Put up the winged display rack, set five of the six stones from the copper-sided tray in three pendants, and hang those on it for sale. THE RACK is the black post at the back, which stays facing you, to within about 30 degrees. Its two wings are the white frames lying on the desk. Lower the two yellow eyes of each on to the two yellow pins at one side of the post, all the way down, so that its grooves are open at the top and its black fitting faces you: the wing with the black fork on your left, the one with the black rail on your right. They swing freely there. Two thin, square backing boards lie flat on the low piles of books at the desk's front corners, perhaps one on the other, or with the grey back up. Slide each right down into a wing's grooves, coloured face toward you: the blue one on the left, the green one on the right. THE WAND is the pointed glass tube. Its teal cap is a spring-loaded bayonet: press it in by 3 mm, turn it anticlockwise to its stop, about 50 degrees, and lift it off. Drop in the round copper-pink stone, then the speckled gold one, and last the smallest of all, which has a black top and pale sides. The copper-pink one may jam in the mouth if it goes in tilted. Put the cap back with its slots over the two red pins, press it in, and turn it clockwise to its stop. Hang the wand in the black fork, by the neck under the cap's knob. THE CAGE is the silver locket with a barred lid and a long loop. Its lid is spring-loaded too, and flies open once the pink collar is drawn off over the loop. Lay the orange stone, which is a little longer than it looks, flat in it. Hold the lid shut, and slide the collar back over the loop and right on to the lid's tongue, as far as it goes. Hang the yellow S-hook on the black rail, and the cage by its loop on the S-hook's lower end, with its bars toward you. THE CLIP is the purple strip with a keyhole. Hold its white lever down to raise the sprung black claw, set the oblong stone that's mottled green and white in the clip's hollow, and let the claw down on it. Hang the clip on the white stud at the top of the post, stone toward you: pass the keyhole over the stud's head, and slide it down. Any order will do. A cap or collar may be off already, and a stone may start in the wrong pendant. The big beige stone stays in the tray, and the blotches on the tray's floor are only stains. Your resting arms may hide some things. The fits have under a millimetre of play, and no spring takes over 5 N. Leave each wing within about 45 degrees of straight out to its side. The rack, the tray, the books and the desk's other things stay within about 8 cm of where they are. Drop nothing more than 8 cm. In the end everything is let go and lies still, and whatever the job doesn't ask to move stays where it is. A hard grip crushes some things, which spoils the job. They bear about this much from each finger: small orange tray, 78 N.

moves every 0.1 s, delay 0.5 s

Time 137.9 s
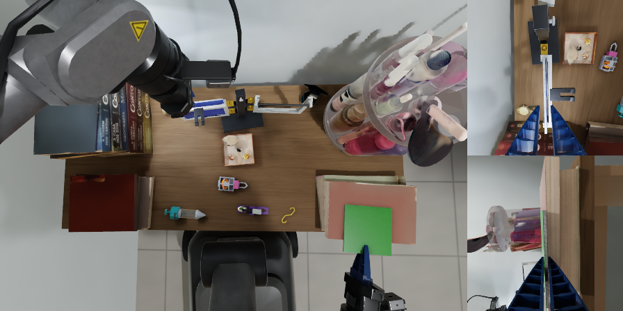C585 R581659200521510597496599490006e576587129 L470624291515599502510501400015e430537236

hold
hold
hold
hold
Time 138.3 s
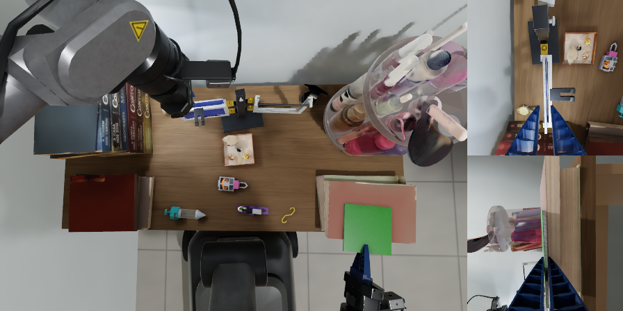C585 R581659200521510597496599491005e575587128 L470624291515599502510501400015e430537236

R500490499 L505499494498495492500
R500478499 L510497487496490484500
R499470499500499499496 L514497479493483475500
R499469501e502475482 L519496473490478469500
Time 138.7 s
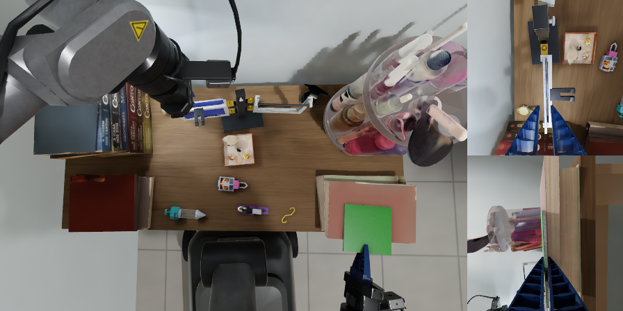C585 R581659200521510597495599491005e575587128 L470624291515599502510501400015e430537236

R486469512504490493497e504483490 L515498472488474470500
R474469520506482487497 L512501473487472473500
R461471529508473483497 L507503476486472477511
R453472533509468480497 L503505478485472480511
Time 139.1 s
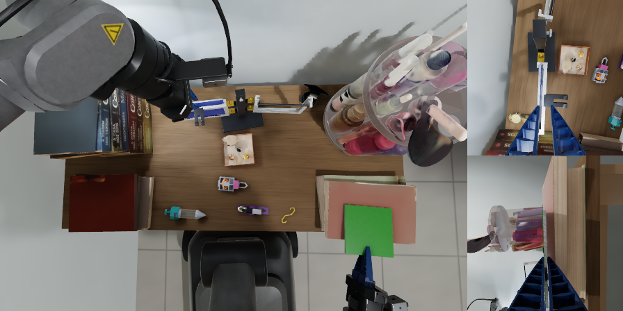C585 R581655200521512597495599489004e577583125 L474623288531595501520495402015e421538234

R450473536509466479497 L501505480484471482515
R449472536509466480497 L499507479482470483510
R450471535509466480497e536486530 L497510479482468485514
R452470535510466479497e537484535 L495513477481468487509
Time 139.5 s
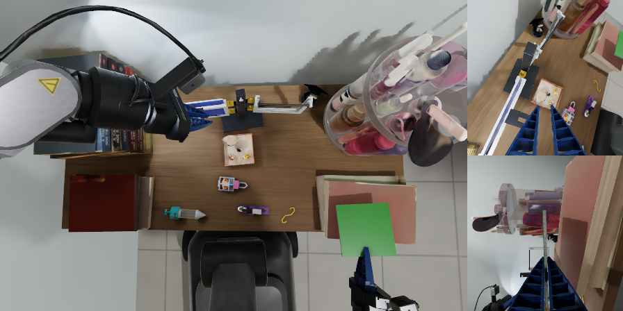C585 R572645204503508600510599492004e581576123 L481621278566575507547466419017e400544225

R457468536510467478497 L491517474479469491507
R458466536510467477497 L489519474478468494500
R460464535511467475497 L487520473478469497500
R462463535511468475497 L485523471477470498500
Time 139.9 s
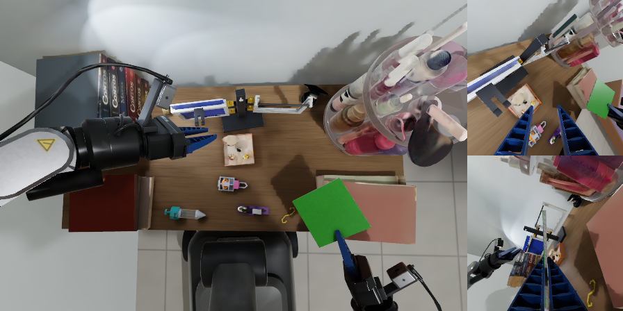C585 R551637217458505590538592512004e595572133 L481623271577559525563436455036e388549214

R470464533510471477497 L485522473478473501500
R475467530510474478497 L486521475480477502500
R482473525508478481497 L490516479484483502500e500508499
R486475522507481484497 L491515481487486503500e498512496
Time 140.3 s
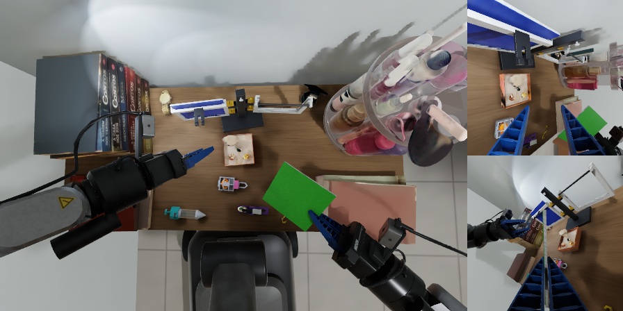C585 R534628230425519563554573542004e610562152 L477630262568559543562422508044e383547209

R489477522507483485497 L492513484488486502500
R491478523507484485497 L493513483488487502500
R494476528507482482497 L491516479486486504500
R496475531507481480497 L489519474483484506500e505513504
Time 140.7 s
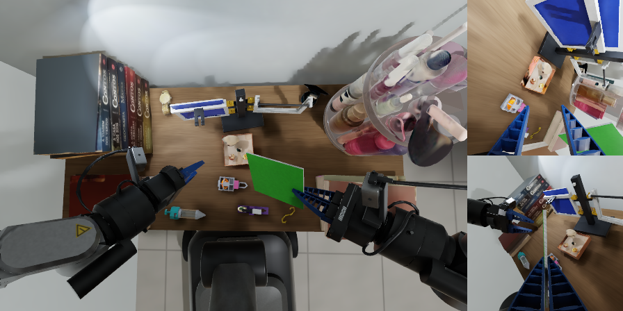C585 R524618242416541536554550568004e616546179 L471639252551573546551432552044e385545210

R499471540507479475497 L485524465479482509500e508517506
R502469546507477472497 L483528458475480511500
R504465553508477471497 L483527458476482512500
R506466553506478471497 L484524464479485512500e515519510
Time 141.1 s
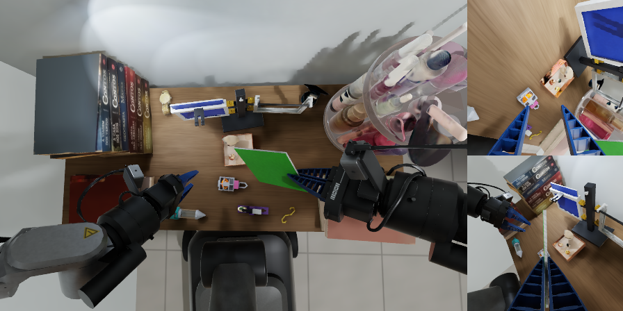C585 R522612250421558520547535581004e613536194 L466645245538583541539445574044e385549211

R506470549505481474497 L488519472485490509500e509518504
R505475544504483477497 L493514480489493506500
R504490539503490486497 L497507491495496503500
R501501536502496493497e462489518 L500502498
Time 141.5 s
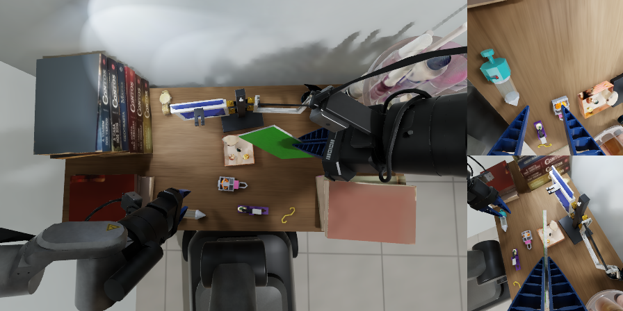C585 R524604266444583505530514594004e603535212 L459655229517597519521478595044e389554214

R505512523500499496497e476492510
R503514514
R503518504
R501521499
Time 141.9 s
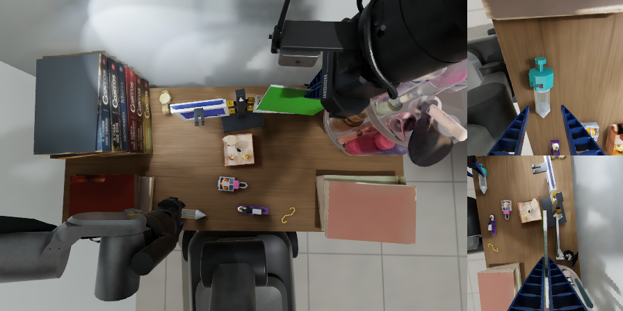C585 R526594285474597501507501600004e582532232 L455662219504600500509499600044e393559217

R502513497
R502505497e499495500
R502500498e499493499
R504498498
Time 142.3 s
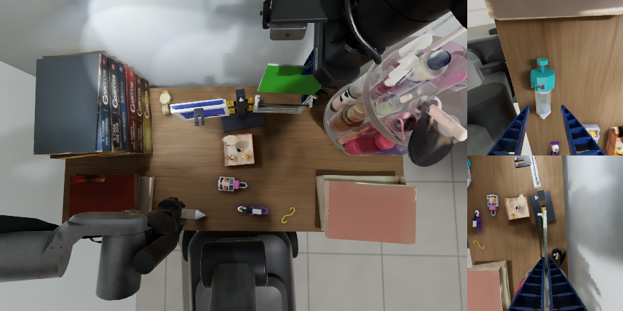C585 R526599295478597502506499600004e573531237 L454663219504600500508499600044e393559217

R502498498
R501498498
hold
hold
